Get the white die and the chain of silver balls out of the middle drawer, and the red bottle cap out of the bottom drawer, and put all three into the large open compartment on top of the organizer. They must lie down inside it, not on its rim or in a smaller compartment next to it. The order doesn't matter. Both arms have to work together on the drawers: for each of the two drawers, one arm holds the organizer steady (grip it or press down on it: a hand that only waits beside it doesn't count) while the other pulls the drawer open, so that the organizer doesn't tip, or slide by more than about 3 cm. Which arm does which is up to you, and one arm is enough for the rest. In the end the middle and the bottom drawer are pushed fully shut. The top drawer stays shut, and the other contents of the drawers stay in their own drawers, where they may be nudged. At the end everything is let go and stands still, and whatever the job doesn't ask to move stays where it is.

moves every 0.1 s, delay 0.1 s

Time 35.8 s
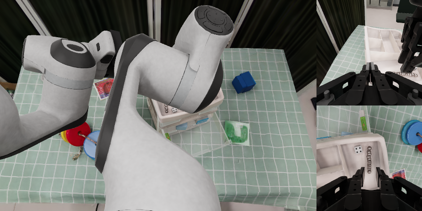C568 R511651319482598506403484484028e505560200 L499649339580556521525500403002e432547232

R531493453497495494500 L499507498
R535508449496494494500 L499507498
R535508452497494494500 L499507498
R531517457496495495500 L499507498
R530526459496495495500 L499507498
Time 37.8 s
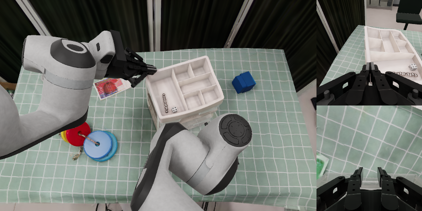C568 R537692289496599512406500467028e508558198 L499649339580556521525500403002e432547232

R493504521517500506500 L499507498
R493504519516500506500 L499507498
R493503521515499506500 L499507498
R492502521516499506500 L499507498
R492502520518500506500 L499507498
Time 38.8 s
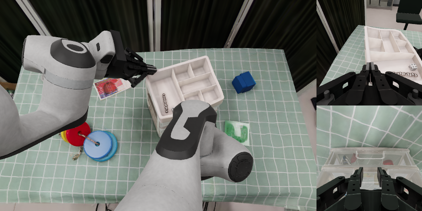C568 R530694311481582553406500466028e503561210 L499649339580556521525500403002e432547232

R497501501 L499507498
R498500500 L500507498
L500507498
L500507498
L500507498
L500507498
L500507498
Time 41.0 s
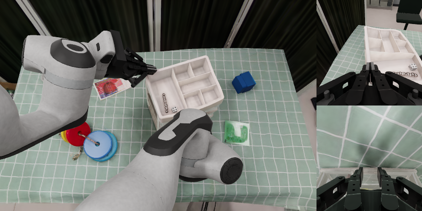C568 R530709309480583553406499466028e490575217 L499649339580556521525500403002e432547232

R500501504 L500507498
R502503502500501499534 L500507498
R502504501500501499534 L500507498
R502503502500501499530 L500507498
R500502501500500500521 L500507498
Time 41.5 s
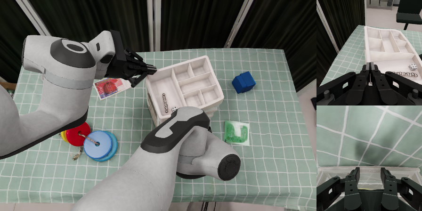C568 R529710311481583553406500466045e489576218 L499649339580556521525500403002e432547232

R500501501500500500513 L500507498
R499501501500500500509 L500507497
R499501501500500500509 L500507497
R499501501500500500509e503497504 L500507497
R500500501500500500509e503497504 L500507497
R500500501500500501509 L500507497
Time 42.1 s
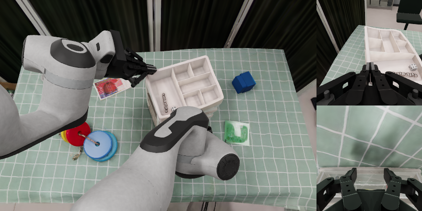C568 R530710311482583553406501467053e489576219 L499649339580556521525500403002e432547232

R500500501501500501509 L500507497
R500500501501500500509 L500507497
R500500501500500500509 L500507497
R500500500500500500509 L500507497
R500500500500500500509 L500507497
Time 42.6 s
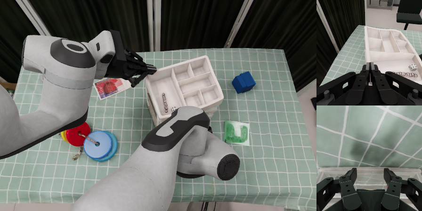C568 R530710311482583553406500467053e490576219 L499649339580556521525500403002e432547232

R501500495499500500509 L500507497
R503500490499501500509 L500507497
R508500477497501499509 L500507497
R511500468496501499509 L500507497
R513500462495500498509 L500507497
R512499465495500498508 L500507497
R508499476496500499508 L500507497
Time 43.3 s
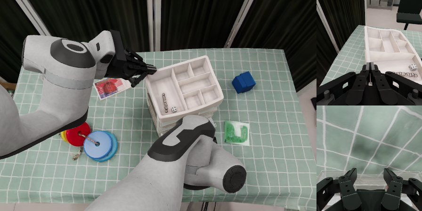C568 R534711297484586548405500467053e493571215 L499649339580556521525500403002e432547232

R507499481497500499508 L500507497
R506499483498500499508 L500507497
R507499480497500499508 L500507497
R506499485498500499508 L500507497
R504499489498500500508 L500507497
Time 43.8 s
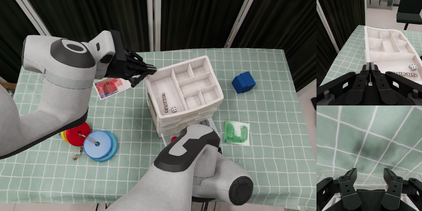C568 R537710290485588544405500467053e496567212 L499649339580556521525500403002e432547232

R504500490499500500508 L500507497
R504500489499500499508 L500507497
R504500490499500499508e510491502 L500507497
R503500492499500499508e512491504 L500507497
R503499493499500500508 L500507497
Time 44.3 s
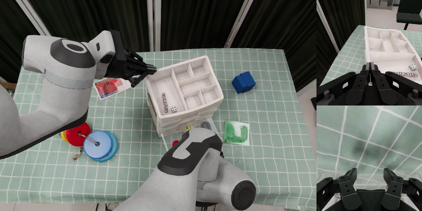C568 R538710286486589543405500467053e498566212 L499649339580556521525500403002e432547232

R503500494499500500508 L500507497
R503499494499500500490 L500507497
R502498495499500500490 L500507497
R502498496500500500490 L500507497
R502499497500500499495 L500507497
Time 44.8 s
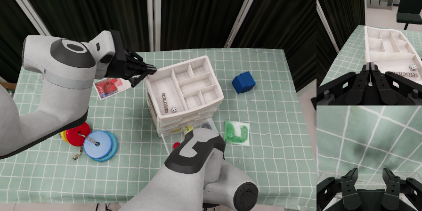C568 R538710285485590542406500467046e501563213 L499649339580556521525500403002e432547232

R502500497e504497501 L500507497
R502500498e504497502 L500507497
R500500500 L500507497
R500500500 L500507497
L500507497
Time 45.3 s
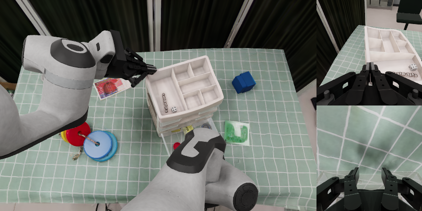C568 R538710284486590542406500467043e502562213 L499649339580556521525500403002e432547232

L500507497
L500507497
L500507497
L500507497
L500507497
L500507497
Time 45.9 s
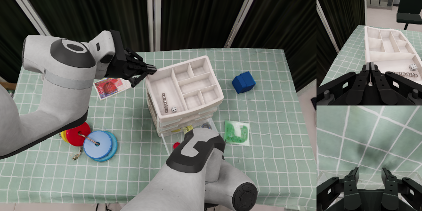C568 R538710284486590542406501467043e504561213 L499649339580556521525500403002e432547232

R503496492499500500500 L500507497
R506493484497500500500 L500507497
R506483484495496499500 L500507497
R504476492495493499500 L500507497
R501473500495492499500 L500507497
R499476499495492499500e547481482 L500507497
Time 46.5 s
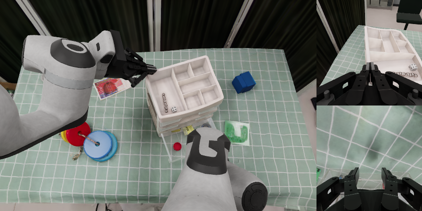C568 R540703279485592535408500461043e517553209 L499649339580556521525500403002e432547232

R496475504495489499500e518493464 L500507497
R492473506494487499500 L500507497
R486479512492485498500 L500507497
R481487516491484498500 L500507497
R487495514494491499500 L500507497
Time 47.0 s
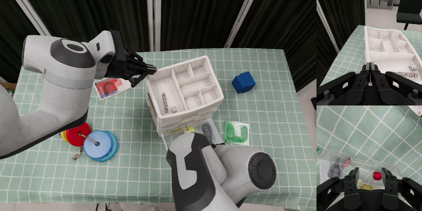C568 R534692283481596520421497438043e526549197 L499649339580556521525500403002e432547232

R492499512496493500500 L500507497
R490503508496492499500 L500507497
R485501513496492499500 L500507497
R490500512497494499500 L500507497
R497501505497497499500 L500507497
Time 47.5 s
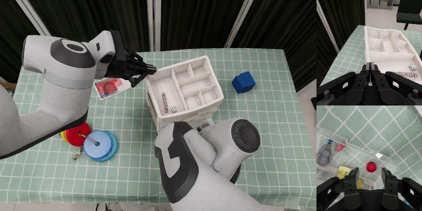C568 R528692289480597511430494429043e529548204 L499649339580556521525500403002e432547232

R495500504498497499500 L500507497
R495500505498497499500 L500507497
R495500506498497499500 L500507497
R496501505498497499500 L500507497
R495500505498497500500 L500507497
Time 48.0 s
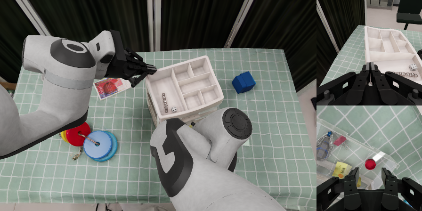C568 R526692291481598507434493425043e530548208 L499649339580556521525500403002e432547232

R495500505498497500500e499501506 L500507497
R498500504e497501503 L500507497
L500507497
R502500499 L500507497
L500507497
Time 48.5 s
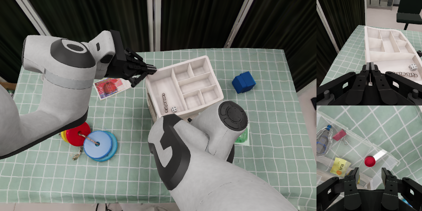C568 R524692293480598505436491424043e530548210 L499649339580556521525500403002e432547232

L500507497
L500507497
L500507497
L500507497
R498510500 L500507497
R496520501 L500507497
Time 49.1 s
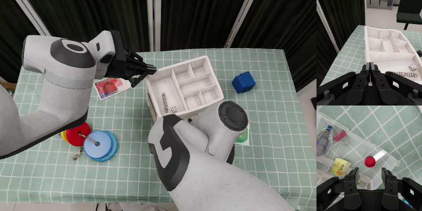C568 R524693292481598505436491423043e535548214 L499649339580556521525500403002e432547232

R496524503 L500507497
R498519505 L500507497
R498517502 L500507497
R495515501 L500507497
R495512502 L500507497
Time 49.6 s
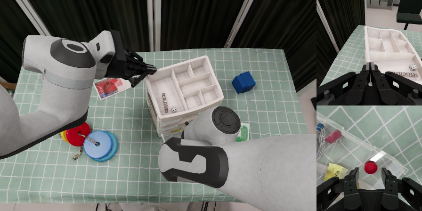C568 R522703292480598504436491423043e556550230 L499649339580556521525500403002e432547232

R498509503 L500507497
R499507502 L500507497
R498506501 L500507497
R498506502 L500507497
R497508502 L500507497
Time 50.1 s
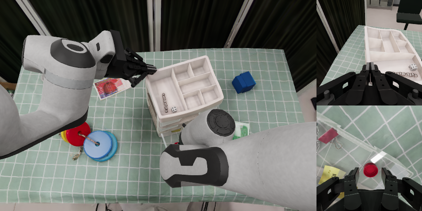C568 R522706293481598505436491424043e557552236 L499649339580556521525500403002e432547232

R498508502 L500507497
R499506502 L500507497
R499503501500500500460 L500507497
R498501501500500500460 L500507497
R499500501500500500461 L500507497
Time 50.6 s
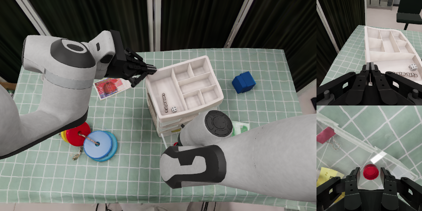C568 R521709293481598504436491423035e557554239 L499649339580556521525500403002e432547232

R500500501500500500470 L500507497
R500500500500500500472 L500507497
R500500500500500500472 L500507497
R500500500500500500472 L500507497
L500507497
L500507497
L500507497
R502490500 L500507497
R504479499 L500507497
R506474499 L500507497
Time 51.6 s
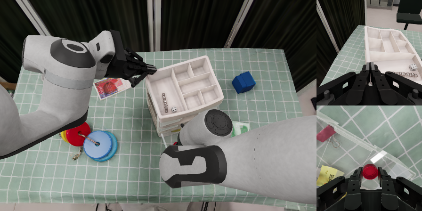C568 R522705294481598505436491424029e554552235 L499649339580556521525500403002e432547232

R504477497 L500507497
R501479498 L500507497
R503479498 L500507497
R500462499501493501490e402506425 L500507497
R495446500503486501490e416515414 L500507497
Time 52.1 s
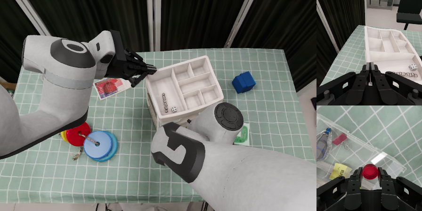C568 R525696293482598503437491423029e539548217 L499649339580556521525500403002e432547232

R496435502504482502490e445519418 L500507497
R501440499502482502490 L500507497
R506448499500481501490 L500507497
R504444501501481501490 L500507497
R496446507502480500490 L500507497
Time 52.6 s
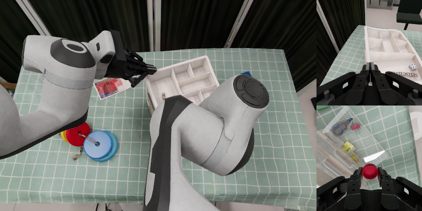C568 R525666294481598502466495406029e516555187 L499649339580556521525500403002e432547232

R495452512502478500490 L500507497
R492470529502476500490 L500507497
R489483540502475500490 L500507497
R485497550502475500490 L500507497
R483500554502475500490 L500507497
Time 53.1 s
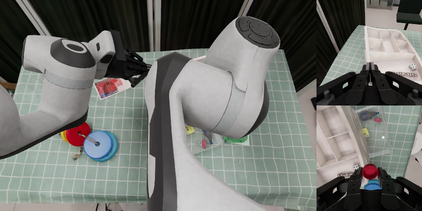C568 R520648306482598498509500400029e523552192 L499649339580556521525500403002e432547232

R484506550502478500490 L500507497
R486513544502480500490 L500507497
R492527526502488500490 L500507497
R495534514501496500490 L500507497
R499530503 L500507497
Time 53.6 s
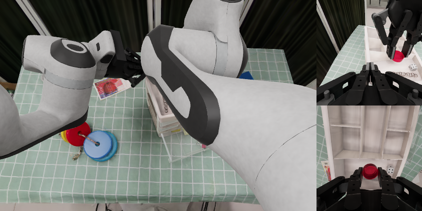C568 R514657326483598495540503409029e543547219 L499649339580556521525500403002e432547232

R497520502 L500507497
R498507502 L500507497
R498503501 L500507497
R498500501500500501514 L500507497
R498500500500500501509 L500507497
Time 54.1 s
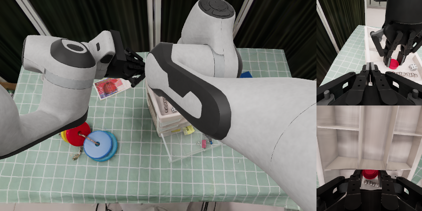C568 R514662327483599496540503409029e548548224 L499649339580556521525500403002e432547232

R498500500500500501509 L500507497
L500507497
L500507497
L500507497
L500507497
L500507497
L500507498
L500507497
R500488499 L500507497
R501476498 L500507497
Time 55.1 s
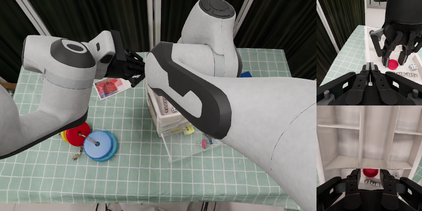C568 R513662327482598496540503409038e547548223 L499649339580556521525500403002e432547232

R504466489498505500463 L500507497
R505465479497510501463 L500507497
R509480467495519503466 L500507497
R510492459493526504476 L500507497
R511502455492528504485 L500507497
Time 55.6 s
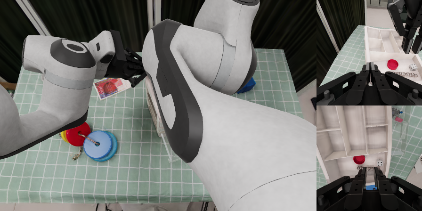C568 R516649317478597494519498402011e531548207 L499649339580556521525500403002e432547232

R511500456493527504494 L500507497
R509503459493527504500 L500507497
R508508460493528504500 L500507497
R507522465492528504500 L500507497
R506530467493528505499 L500507497
